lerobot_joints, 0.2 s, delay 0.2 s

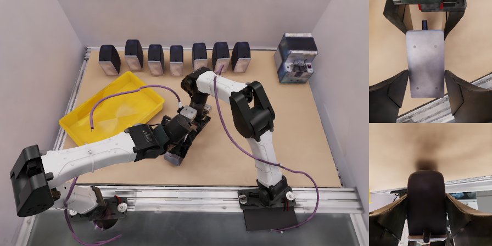R joints 32 128 100 -76 -26 62, 249 -28 62, -43 25 -87, -54 -84 3, 61. L joints -65 84 62 -33 -20 -25, 192 8 129, 53 -34 -78, -54 -84 -1, 61. Camera -117 -5 842, 47 -2 -88, -6 -100 -1
{"right_j1.pos": 31.5, "right_j2.pos": 128.0, "right_j3.pos": 100.4, "right_j4.pos": -75.9, "right_j5.pos": -25.8, "right_j6.pos": 62.0, "right_grip.pos": 69, "left_j1.pos": -64.7, "left_j2.pos": 83.9, "left_j3.pos": 61.9, "left_j4.pos": -32.6, "left_j5.pos": -19.7, "left_j6.pos": -24.9, "left_grip.pos": 69}

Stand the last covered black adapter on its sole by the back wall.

{"right_j1.pos": 31.5, "right_j2.pos": 128.0, "right_j3.pos": 100.4, "right_j4.pos": -75.8, "right_j5.pos": -25.9, "right_j6.pos": 61.0, "right_grip.pos": 46, "left_j1.pos": -64.9, "left_j2.pos": 84.5, "left_j3.pos": 62.6, "left_j4.pos": -33.4, "left_j5.pos": -20.4, "left_j6.pos": -23.9, "left_grip.pos": 86}
